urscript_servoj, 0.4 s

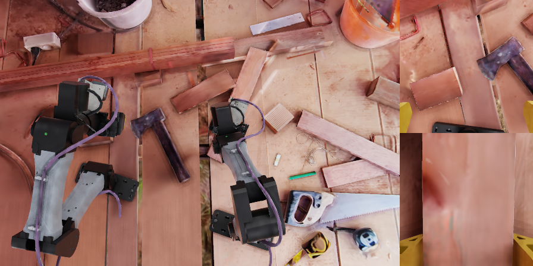R joints 31 94 43 -12 15 30, 317 -86 17, 51 1 -86, -4 -100 -3, 63. L joints 9 50 65 -80 1 1, 168 255 217, 41 5 -91, 14 -99 0, 93. Camera 32 -79 1097, 20 7 -98, 32 -95 0
servoj([0.5412, 1.6391, 0.7514, -0.2096, 0.2560, 0.5291]) # right
rq_move(82) # right
servoj([0.1609, 0.8774, 1.1275, -1.4028, 0.0105, 0.0189]) # left
rq_move(1) # left

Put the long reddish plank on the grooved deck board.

servoj([0.5346, 1.6060, 0.7471, -0.2044, 0.2489, 0.5205]) # right
rq_move(196) # right
rq_move(0) # left
